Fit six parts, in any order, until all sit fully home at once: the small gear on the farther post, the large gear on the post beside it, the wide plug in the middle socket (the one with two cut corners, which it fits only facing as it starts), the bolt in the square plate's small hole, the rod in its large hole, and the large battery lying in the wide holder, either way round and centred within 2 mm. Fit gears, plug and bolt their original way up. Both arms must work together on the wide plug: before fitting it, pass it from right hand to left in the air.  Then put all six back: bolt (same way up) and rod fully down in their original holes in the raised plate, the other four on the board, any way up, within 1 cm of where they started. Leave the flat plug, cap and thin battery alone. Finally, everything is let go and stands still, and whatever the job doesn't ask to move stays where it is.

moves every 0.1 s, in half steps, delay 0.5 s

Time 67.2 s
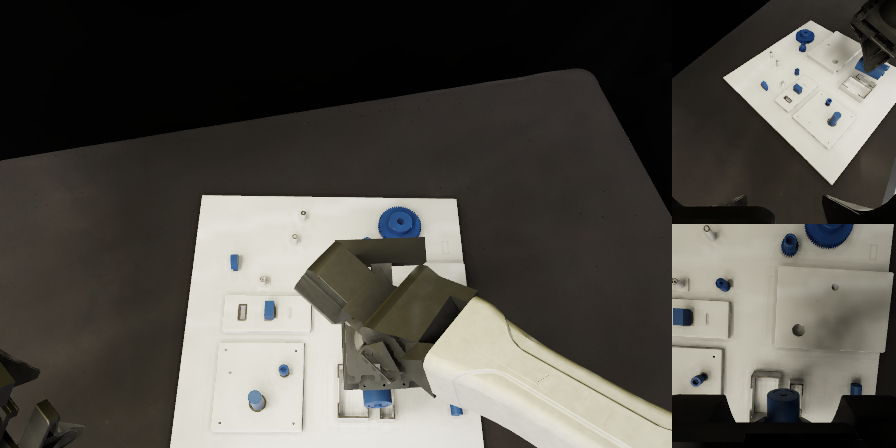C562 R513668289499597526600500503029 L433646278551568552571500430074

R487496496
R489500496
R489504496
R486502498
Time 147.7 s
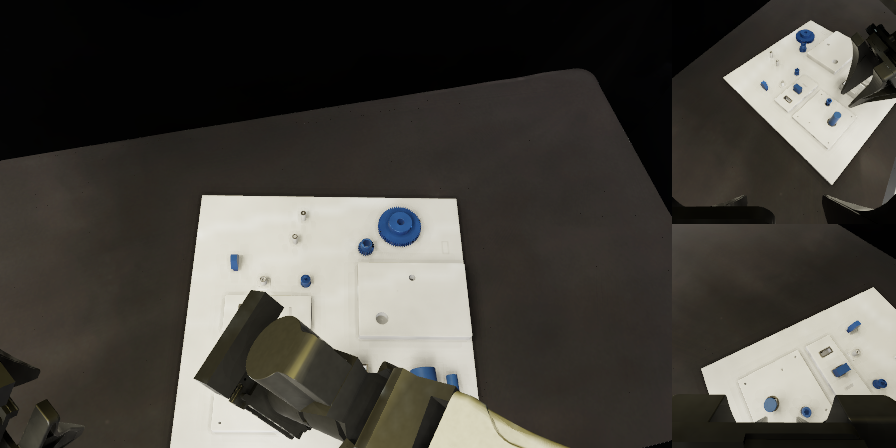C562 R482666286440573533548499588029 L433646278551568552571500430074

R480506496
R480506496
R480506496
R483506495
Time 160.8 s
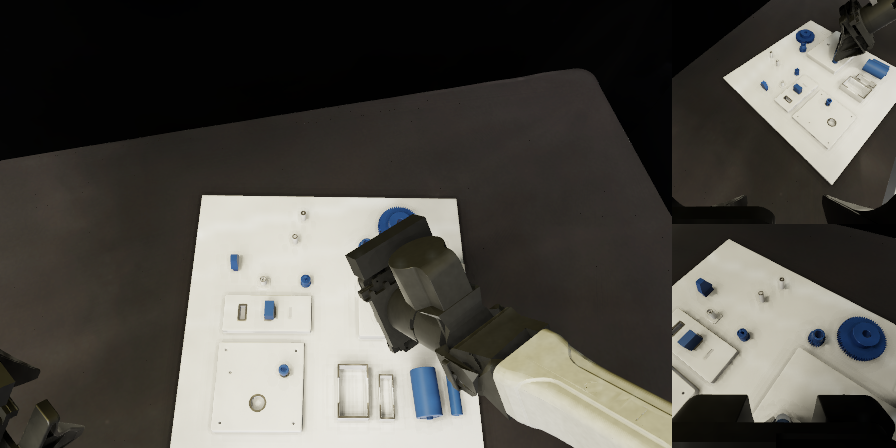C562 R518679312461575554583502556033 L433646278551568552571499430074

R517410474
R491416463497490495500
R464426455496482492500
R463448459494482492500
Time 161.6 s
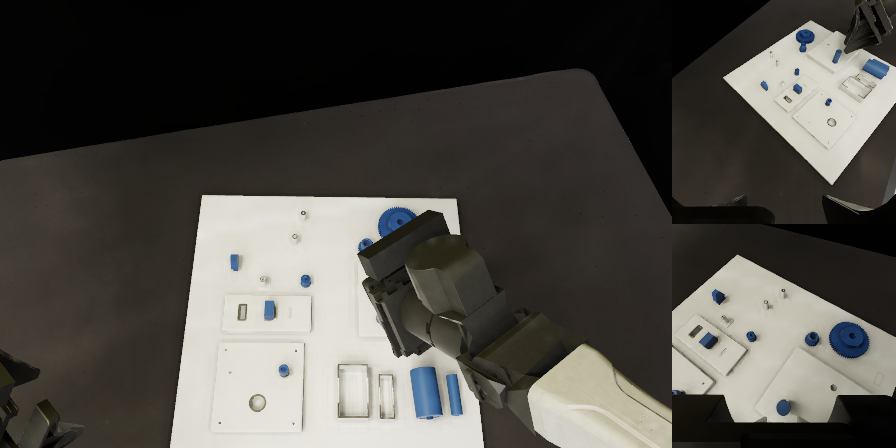C562 R517666309459573554581502559030 L433646278551568552571499430074

R427496460494474486500
R432496464496474486500
R440506470498478487500
R454514479497482489500
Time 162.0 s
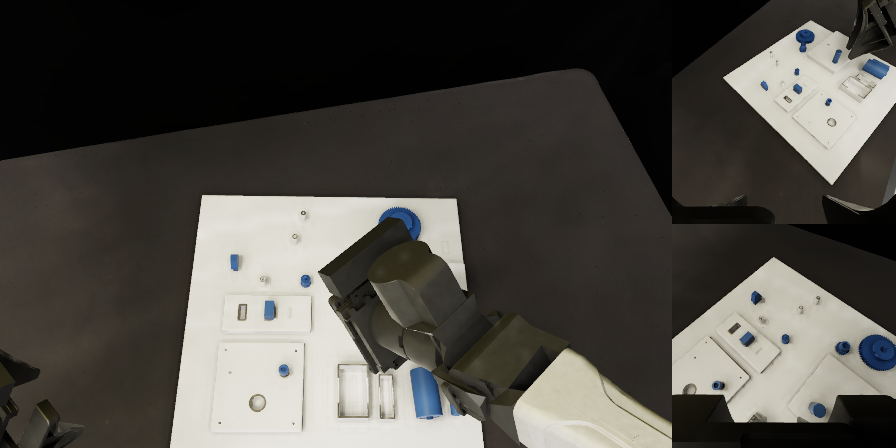C562 R507664302453575547573502569030 L433646278551568552571499430074

R464520487499486489500
R469516492501488492500
R473500498503490497500
R473494504504492499500
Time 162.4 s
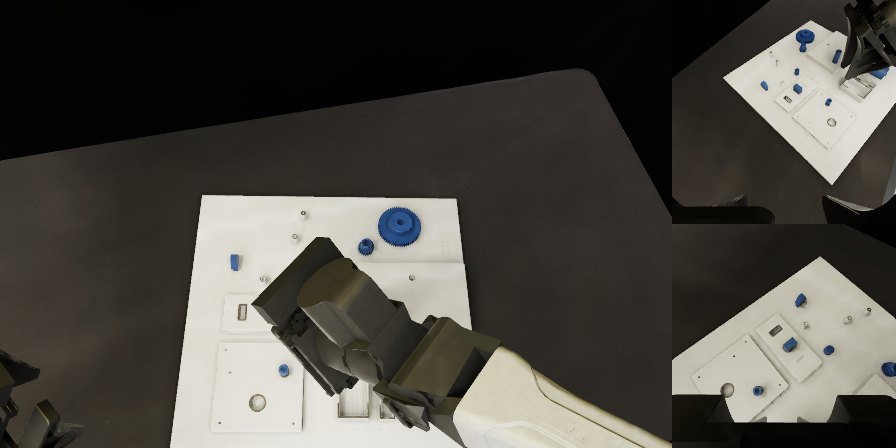C562 R494665296450578538563502578030 L433646278551568552571499430074

R472492510506494502500
R472494510506494502500
R472496510508494502500
R470494509507494504500
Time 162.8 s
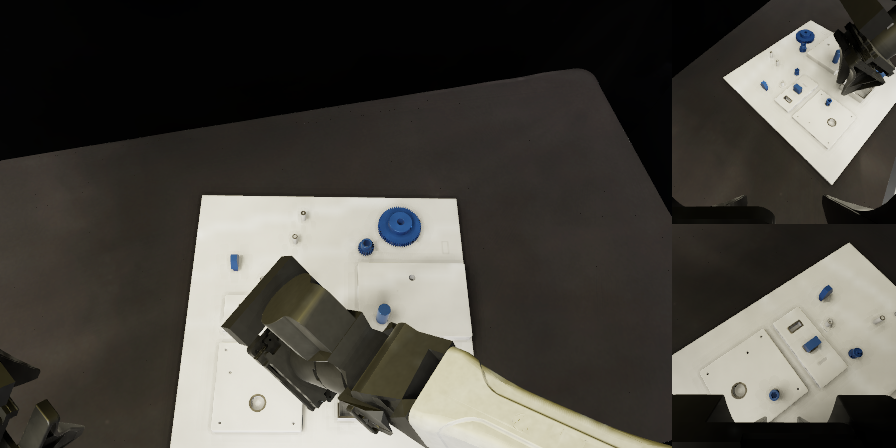C562 R491672293453582532559502581030 L433646278551568552571499430074

R469496511507494504500
R472500510507494504500
R477496507506494502500
R479490506506494502500
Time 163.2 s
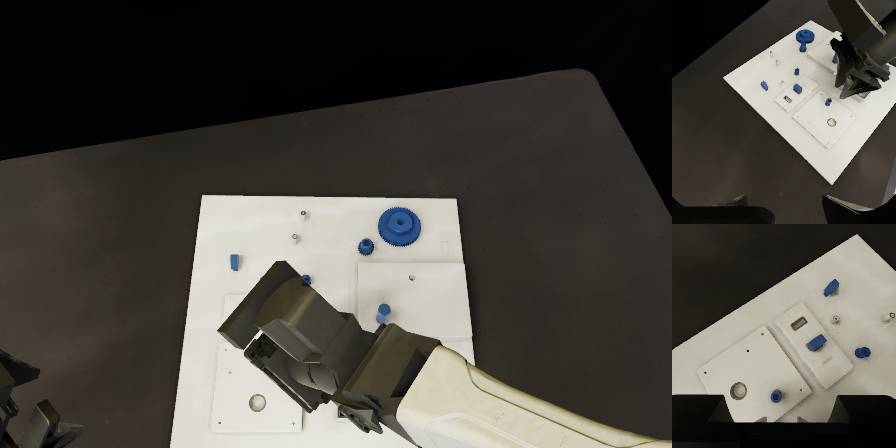C562 R491674293454583532558501581030 L433646278551568552571499430074

R482490505506494502500
R482488503506494502500
R482490503506494502500
R482490503506494502500
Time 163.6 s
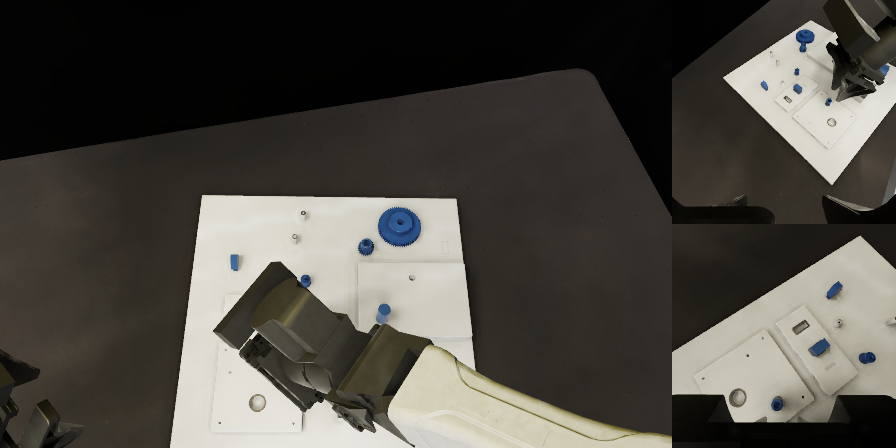C562 R489675294453582532558501581030 L433646278551568552571499430074

R484490503504496501500
R487490506
R491488508
R496492505
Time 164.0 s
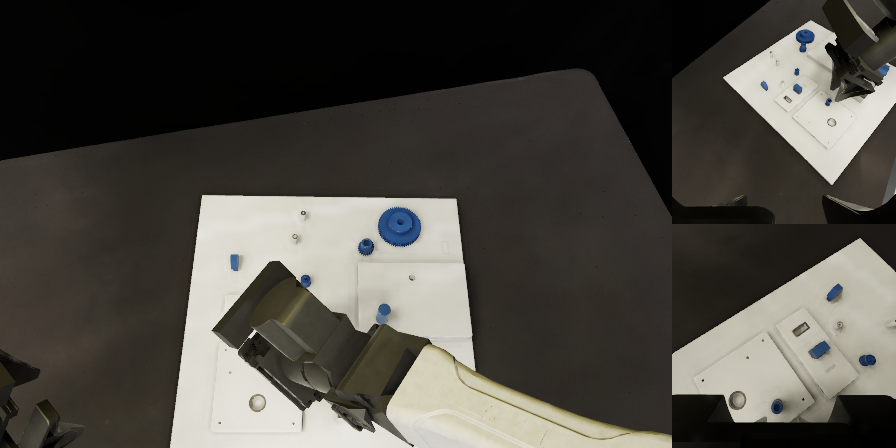C562 R488675294453582532558501582030 L433646278551568552571499430074

hold
hold
hold
hold
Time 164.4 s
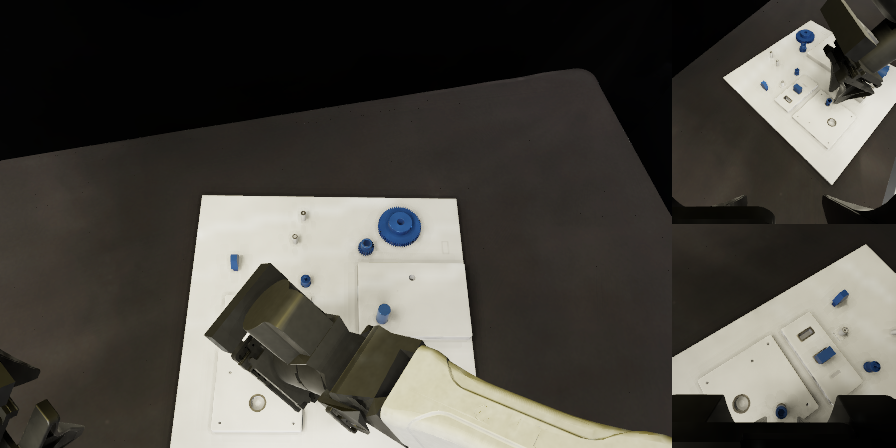C562 R486674294451581533556500583030 L433646278551568552571499430074

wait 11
R500510500
R497516501
R496518501
R493518502
R491516503
R490514505
R490514505
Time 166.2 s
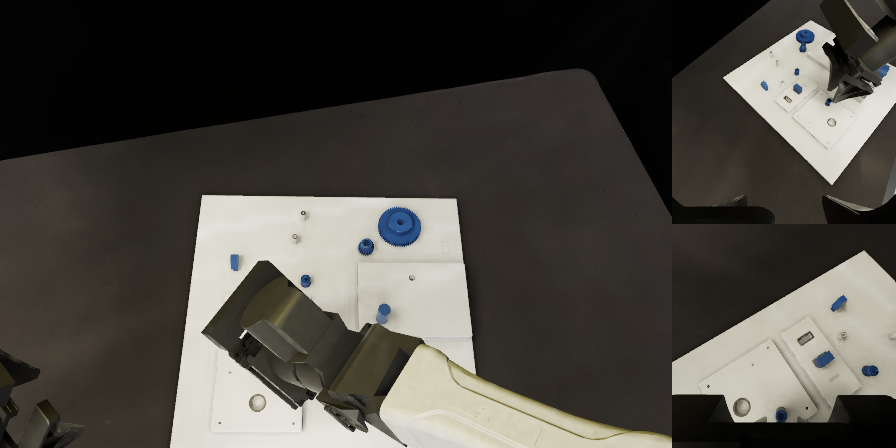C562 R486675294452582532556500583030 L433646278551568552571499430074

R491512503
R492510504
R493510502
R496510499
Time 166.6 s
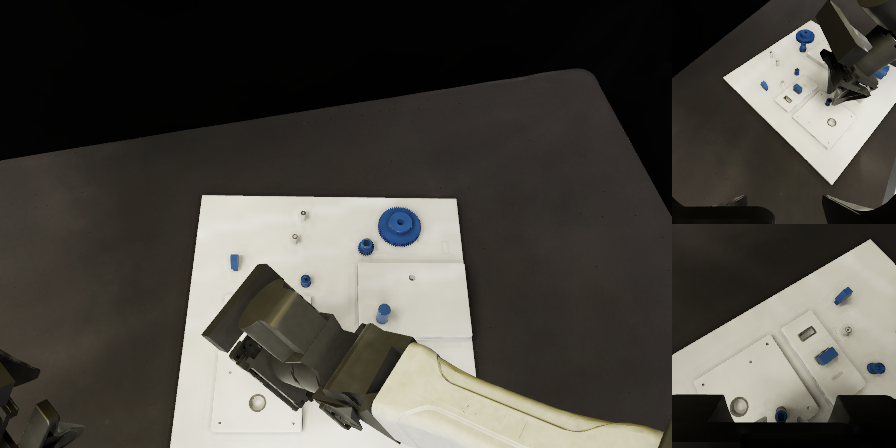C562 R486677294453583531556500583030 L433646278551568552571499430074

R498510499
R498510499
R498510499
R501512498
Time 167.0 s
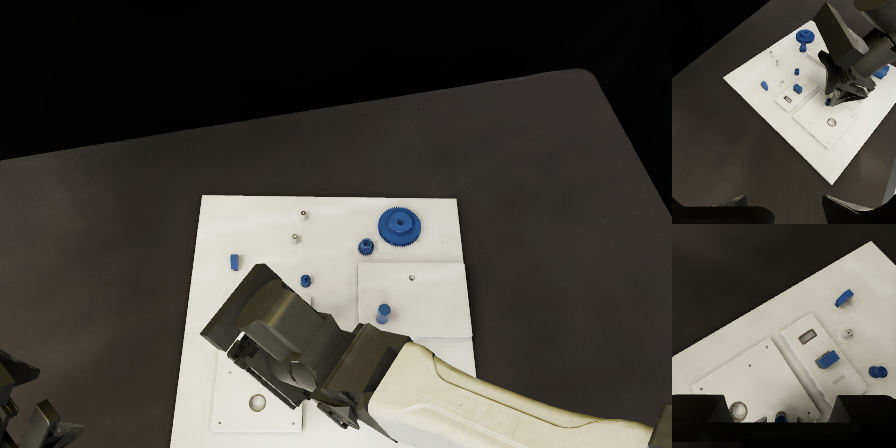C562 R485678295452582532556500583030 L433646278551568552571499430074

R503510497
R504508495
R501504496
hold
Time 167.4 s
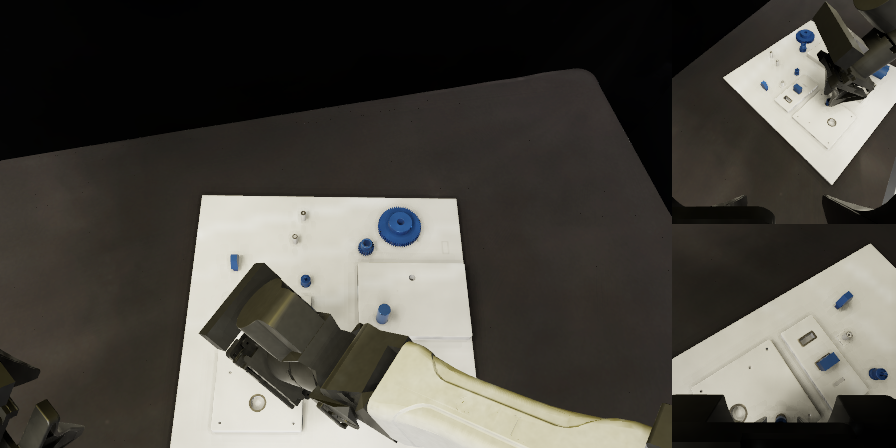C562 R485677295451581533556500583030 L433646278551568552571499430074

hold
hold
hold
R502500501500500500470
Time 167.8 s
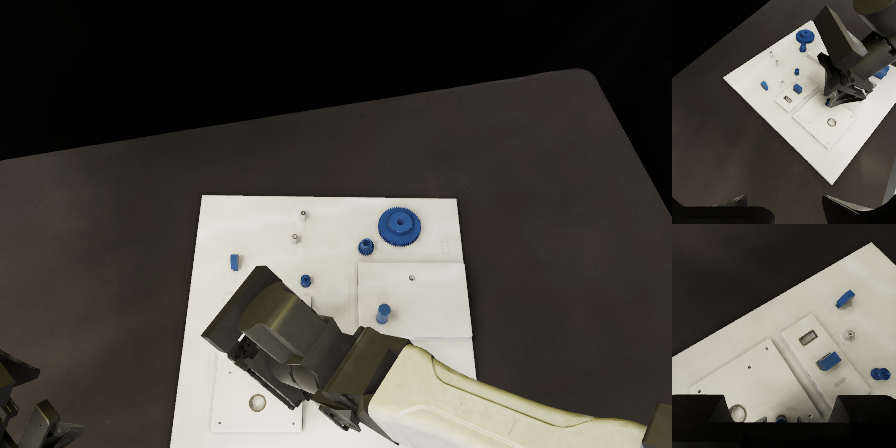C562 R485679295451581532556500583030 L433646278551568552571499430074

R502500501500500500470
R502500501500500500484
R502500501500500500491
R502500501500500500491
R502500501500500500491
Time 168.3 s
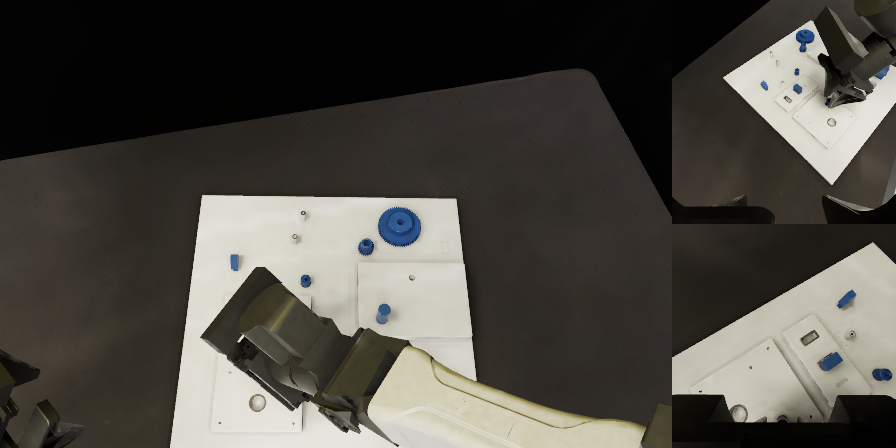C562 R485679295451581532555500583017 L433646278551568552571499430074

R501494503
R499488502
R499478502
R497468503
R497454503
R496442505
R496418505
R497400503
R507384511501504503491
R521374513501506503491
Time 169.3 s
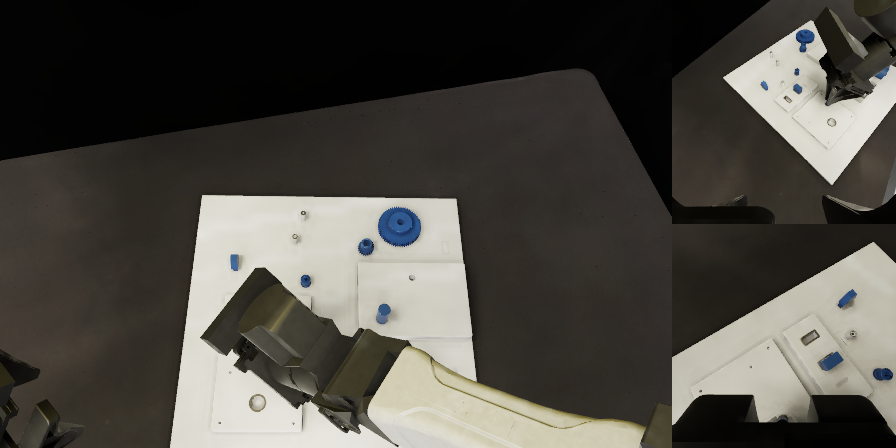C562 R485678295451581532555500583010 L433646278551568552571499430074

R548402526498514499491
R574434538495522494491
R594464547490528491491
R572474529492520493491
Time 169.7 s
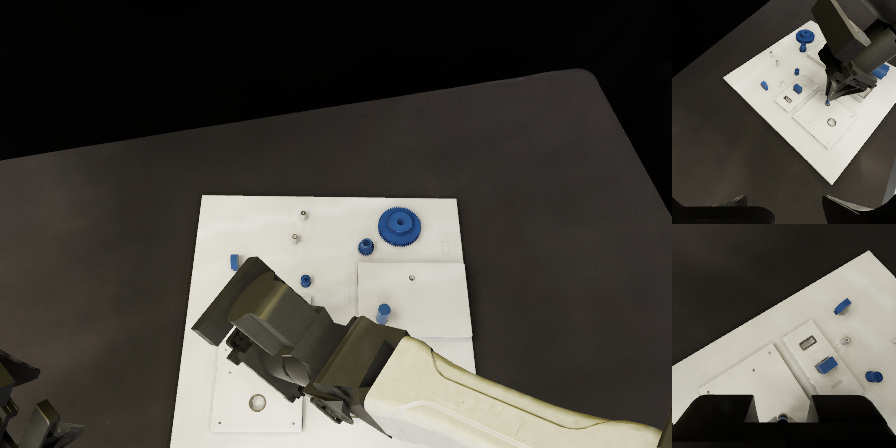C562 R483671296452582532555500583010 L433646278551568552571499430074

R564470529493518496491
R565466533496520499491
R573464540496524499491
R559462533498520499491
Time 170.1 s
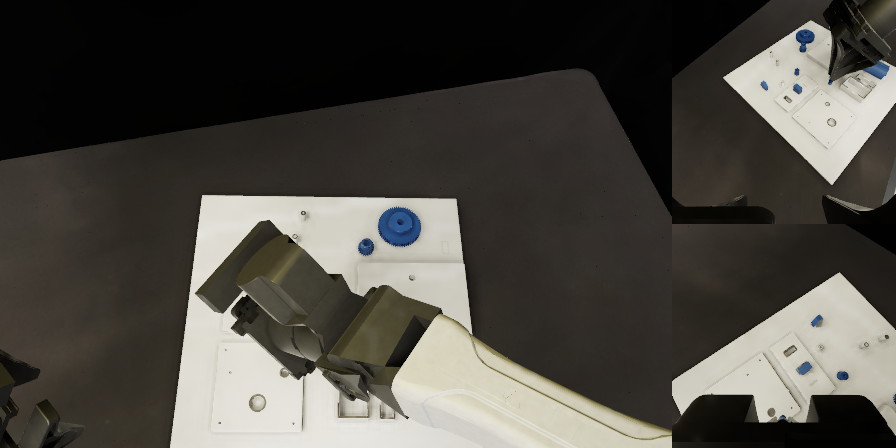C562 R492662303457583535564500577010 L433646278551568552571499430074

R561462534498520499491
R562460535496520499491
R570460543496524499491
R556460537497518501491
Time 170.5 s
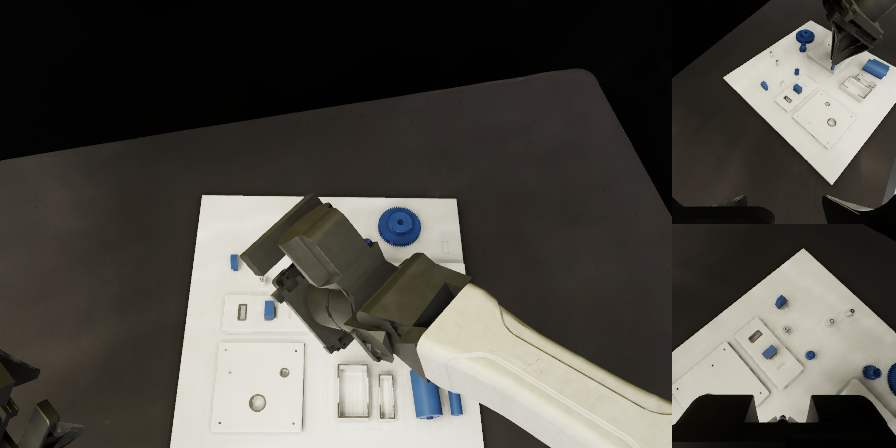C562 R500663308463585537570500571010 L433646278551568552571499430074

R556468537498518499491
R560474536494520498491
R570476543495522496491
R554480534495518496491
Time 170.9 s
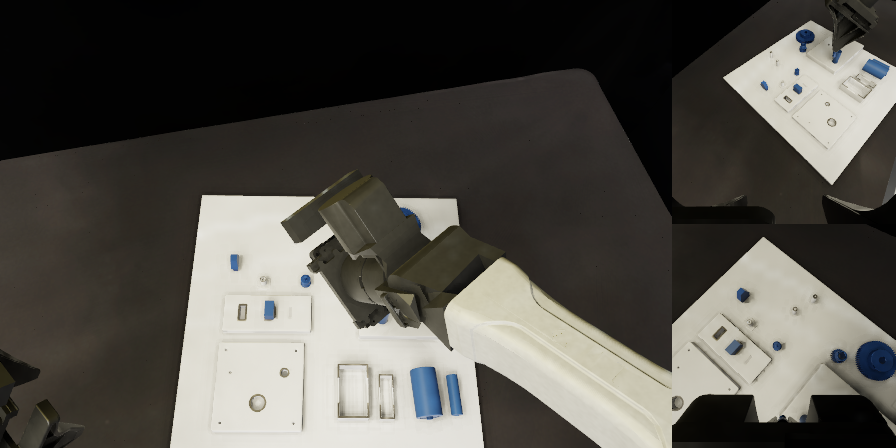C562 R510663314469587538578500562010 L433646278551568552571499430074

R552502529493516496491
R543516522491512495491
R539520523493512496491
R529522520494508498491
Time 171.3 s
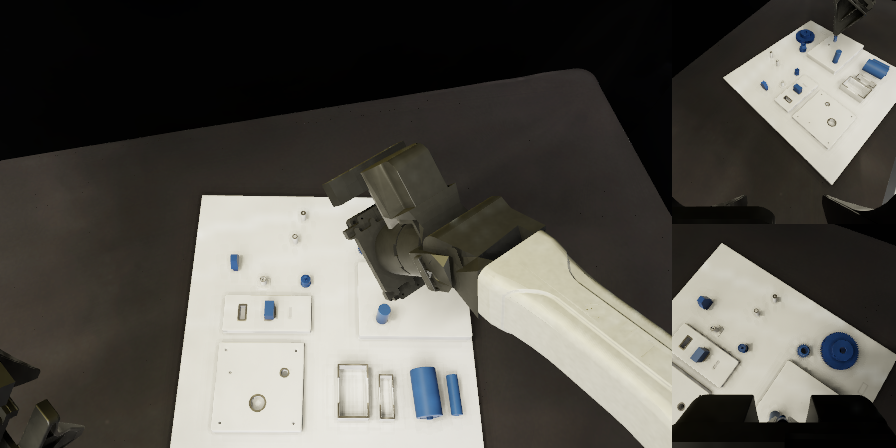C562 R521661322474587542586500551010 L433646278551568552571499430074

R518520516
R505520510
R499522508
R501522509
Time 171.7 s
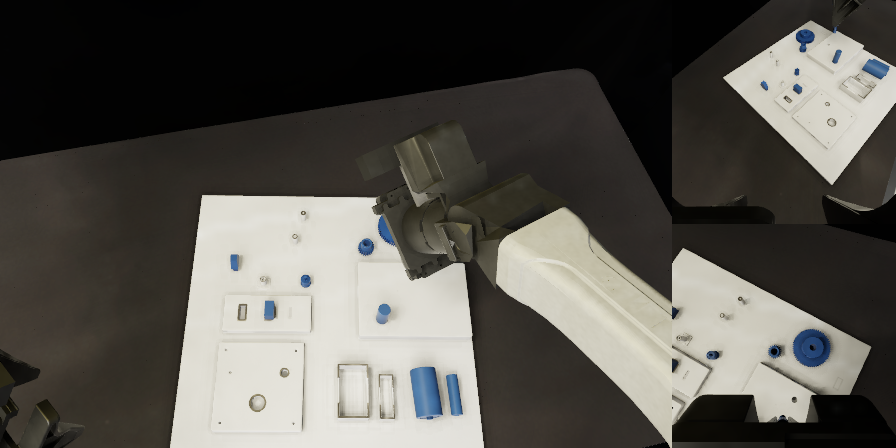C562 R526664325479589541589500546010 L433646278551568552571499430074

R501520511
R499516510
R501516509
R501514509
